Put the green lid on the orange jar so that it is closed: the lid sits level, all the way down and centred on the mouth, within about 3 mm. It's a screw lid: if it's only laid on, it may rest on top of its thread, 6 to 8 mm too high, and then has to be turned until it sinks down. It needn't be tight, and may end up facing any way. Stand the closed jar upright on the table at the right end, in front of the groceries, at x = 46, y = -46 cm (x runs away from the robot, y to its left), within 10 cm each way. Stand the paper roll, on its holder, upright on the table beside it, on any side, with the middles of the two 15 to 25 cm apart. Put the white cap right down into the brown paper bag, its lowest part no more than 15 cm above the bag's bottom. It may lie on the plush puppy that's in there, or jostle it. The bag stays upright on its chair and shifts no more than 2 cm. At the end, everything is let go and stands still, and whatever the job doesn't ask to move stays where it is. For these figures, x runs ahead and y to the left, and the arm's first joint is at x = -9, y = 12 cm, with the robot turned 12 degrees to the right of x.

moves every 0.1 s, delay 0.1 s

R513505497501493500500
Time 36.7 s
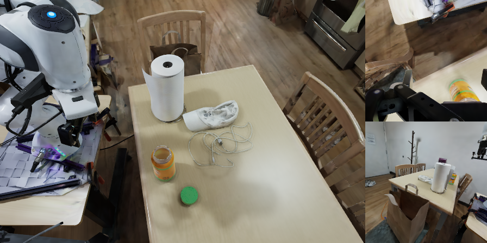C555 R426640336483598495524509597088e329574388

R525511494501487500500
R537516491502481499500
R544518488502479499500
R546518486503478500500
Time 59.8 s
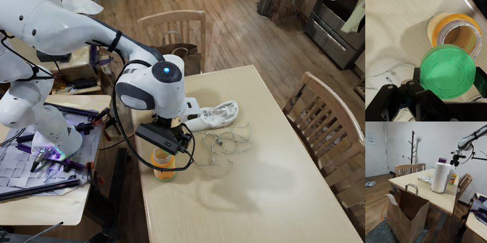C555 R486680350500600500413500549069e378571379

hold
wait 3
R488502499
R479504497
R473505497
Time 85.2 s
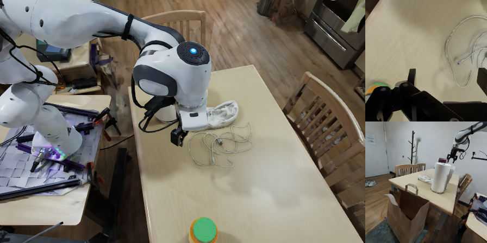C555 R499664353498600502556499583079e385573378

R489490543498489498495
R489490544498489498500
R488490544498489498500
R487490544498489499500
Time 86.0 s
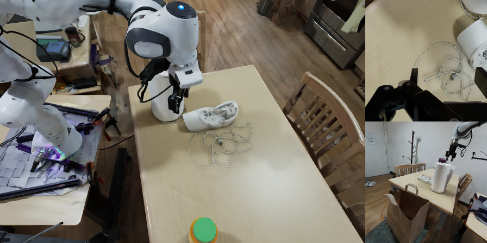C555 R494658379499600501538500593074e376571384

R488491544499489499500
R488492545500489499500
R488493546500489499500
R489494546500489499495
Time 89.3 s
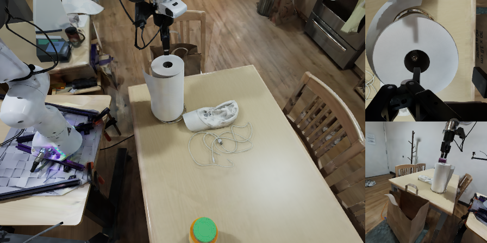C555 R478651447500600500487500599069e371570393

R503500500
R502500499
R501499498
hold
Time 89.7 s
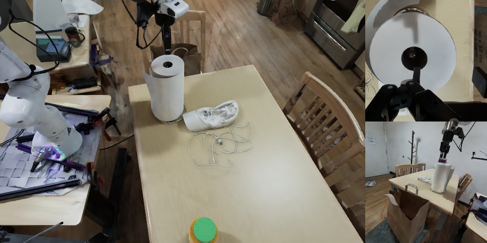C555 R480651447499600501487499599069e373570394

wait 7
R497509500
R495517501
R495524502
R496529502
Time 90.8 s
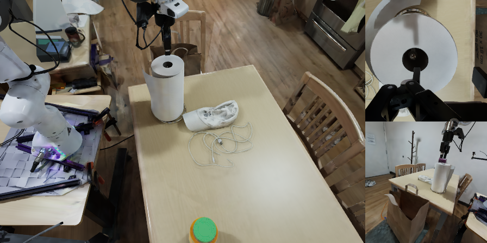C555 R479653447499600500486500599069e373571394

R499530503
R501529502
R502522502
R502519502
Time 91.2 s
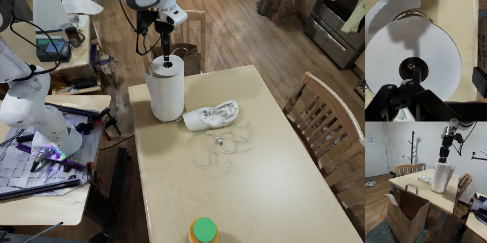C555 R478660447498600500486500599069e373571394

R502516502
R502516503
R502515503
R502515503
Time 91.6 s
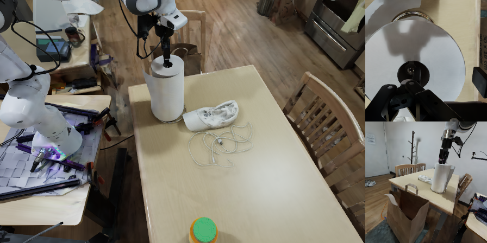C555 R478663447498600500486500599069e374571394

R502515503
R502514503
R502512503
R503509503
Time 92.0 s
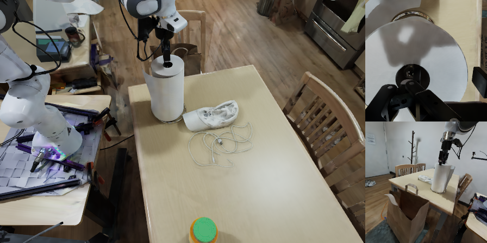C555 R477666447498600500486500599069e375571394

R503507503
R503506503
R502506503
R502506503
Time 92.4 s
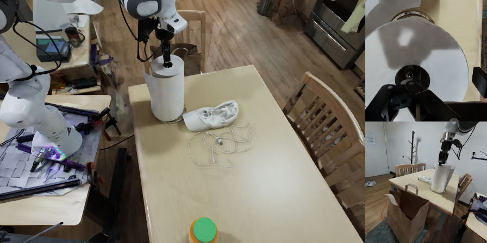C555 R478666447498600500486500599069e375571394

R501505502
R500504501
R500502501500500499460
R500500500500500500460
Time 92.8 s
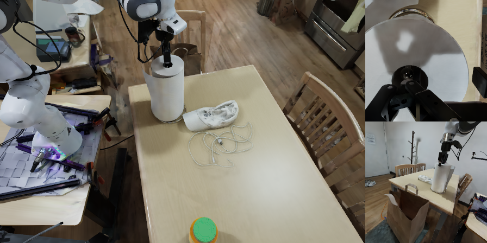C555 R478668448500600500487500599068e375571394

R500499499500500500460
R500499499500500500460
R500499500500500500460
R499500500500500501460
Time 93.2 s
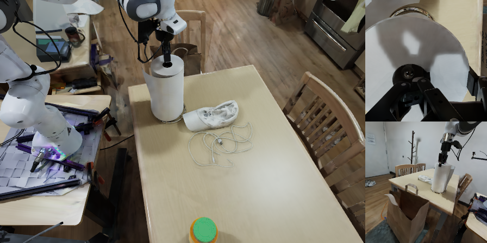C555 R478668448500600500487500599047e375571394

R499500500500500501460
R499500500500500501460
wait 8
R496486500
R494472499
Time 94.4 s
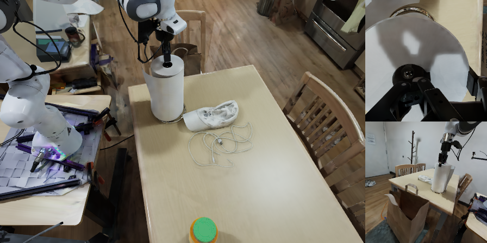C555 R478668448500600500487500599047e374571394

R490459499
R489447499
R487441493501500497490
R485441487501500496490
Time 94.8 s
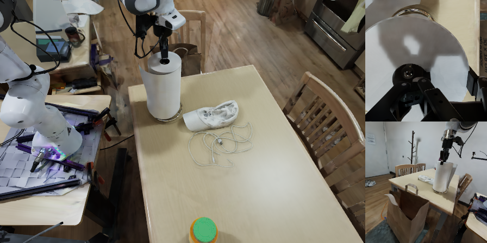C555 R475662447497600499487501599046e372570394

R486452475501499496490
R488464464501499497490
R490477456501498497490
R491486451501498498490
